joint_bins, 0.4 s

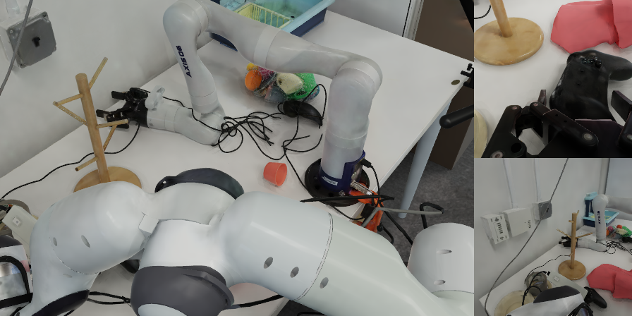R joints 37 69 -3 -62 -44 97 -44, 637 218 33, 12 -80 -59, -99 -15 0, 87. Camera -79 414 974, 55 -47 -69, -65 -76 0

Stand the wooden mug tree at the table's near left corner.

129 117 128 121 128 124 126 255
